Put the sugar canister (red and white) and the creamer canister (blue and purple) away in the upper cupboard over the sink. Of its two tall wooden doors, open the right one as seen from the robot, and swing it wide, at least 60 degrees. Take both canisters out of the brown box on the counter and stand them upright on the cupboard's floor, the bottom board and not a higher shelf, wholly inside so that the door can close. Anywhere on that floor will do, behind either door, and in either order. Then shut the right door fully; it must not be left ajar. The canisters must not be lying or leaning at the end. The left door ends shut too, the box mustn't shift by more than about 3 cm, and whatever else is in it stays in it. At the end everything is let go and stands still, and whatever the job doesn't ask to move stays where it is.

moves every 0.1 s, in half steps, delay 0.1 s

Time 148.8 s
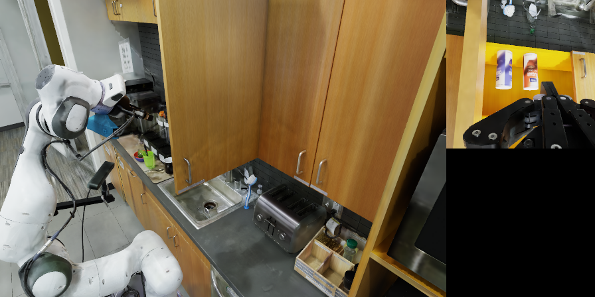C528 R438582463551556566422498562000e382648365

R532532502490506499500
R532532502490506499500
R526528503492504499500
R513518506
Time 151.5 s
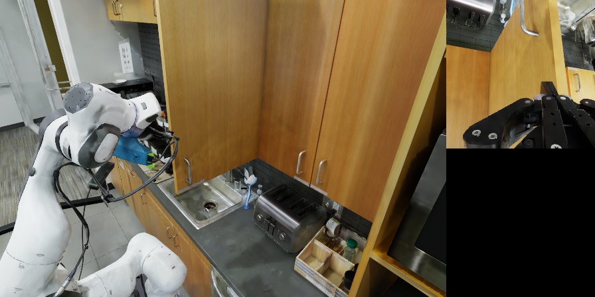C528 R459589437534560573411495545000e395652346

R579530528498476504500
R569526529498480504500
R567528543498478504500
R564528552498478504500
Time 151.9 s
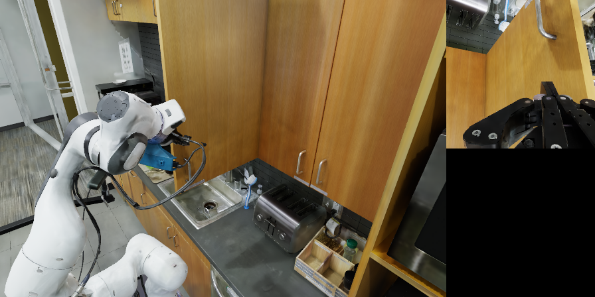C528 R471594439525560576407493536000e401650343

R565532561498476502500
R554526553498480502500
R547528560498480502500
R542528568500478502500
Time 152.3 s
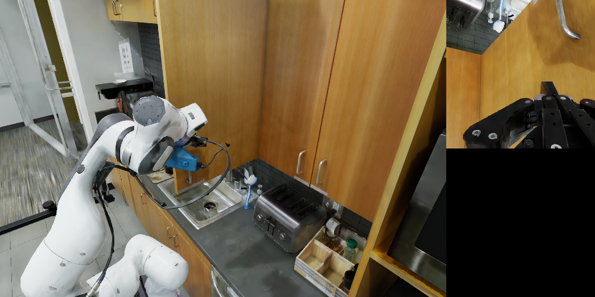C528 R480599447517561577404492528000e407646341

R540532578500476502500e559462497
R532526567500478502500
R523526573502478502500
R516524581502476502500
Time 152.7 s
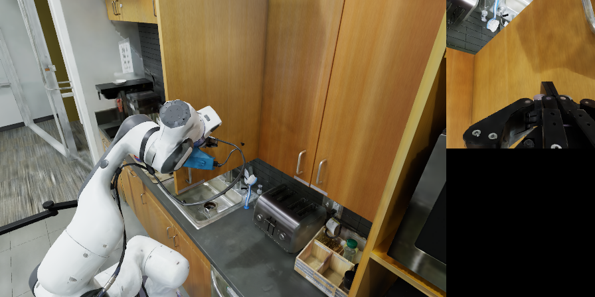C528 R486605456511562578402492520000e414642341

R509518570502480502500
R496510560502482502500
R484498550502484500500
R474490543502486500500
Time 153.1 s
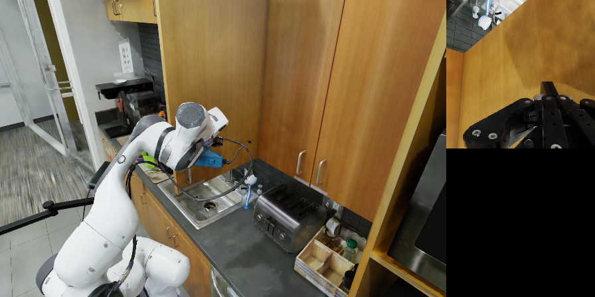C528 R487608464506562578401493514000e418639341

R466488544502486498500
R459490551500486498500
R456492559500484498500
R450492574498482498500
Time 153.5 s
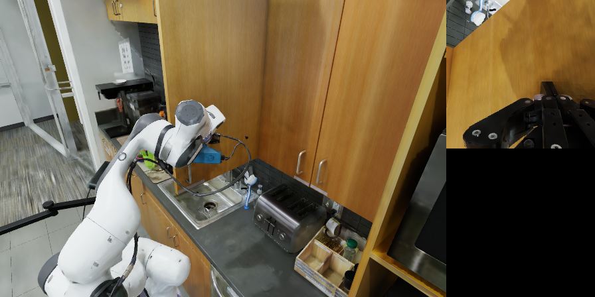C528 R484608468504562578401495510000e420638341

R440492591498480498500
R447492586498482498500
R448492592498482498500
R450492594498484500500
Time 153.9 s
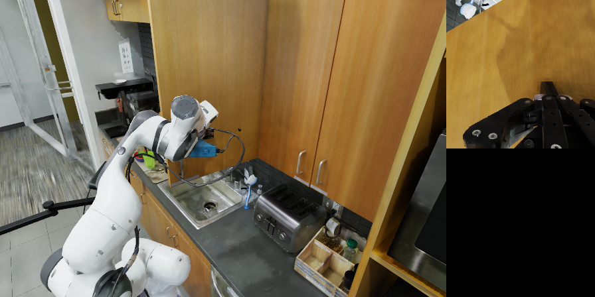C528 R477608477502563578400498504000e422635343

R451490599498484500500
R459488585498486500500
R462486590500488502500
R466484596500490502500
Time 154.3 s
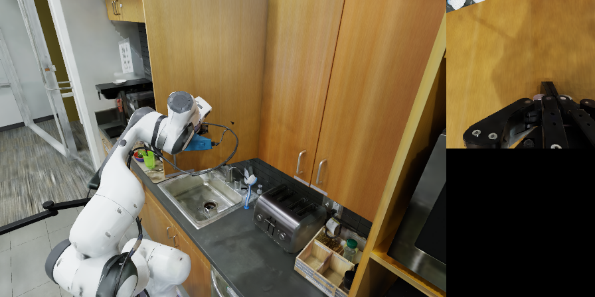C528 R472609489500564577400501499000e425630347

R465482604499490504500
R470482591499492504500
R473482599501492506500
R477482604501494506500
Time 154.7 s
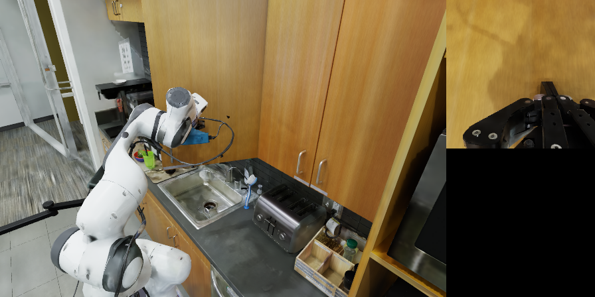C528 R468609500499564577400503496000e427625353

R478482612503496506500
R482482596501496508500
R485482603503498508500
R490482608503498508500
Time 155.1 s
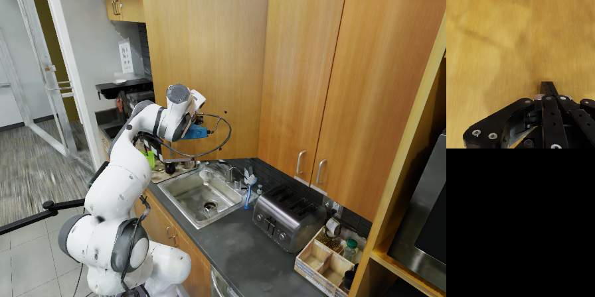C528 R466609512499563578400504495000e429620360

R494482614505498509500
R493482600505498509500
R499482605505500511500
R504482607507502511500
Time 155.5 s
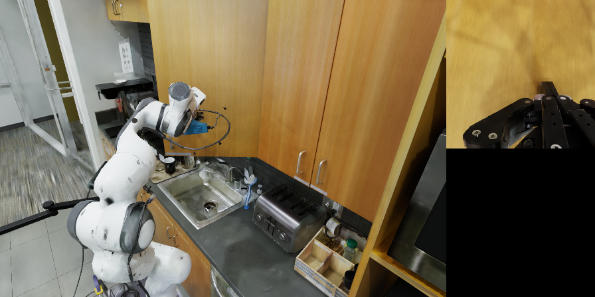C528 R466609524499561579400504495000e431615368

R508484614507502509500
R507484602507502509500
R513486604507502509500
R519486607509502509500
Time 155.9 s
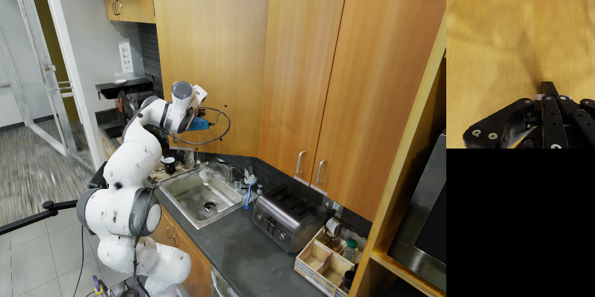C528 R467609536500559581400504497000e434611377

R524486614509504509500
R522486600507502509500
R527486602509504509500
R535488605509504509500
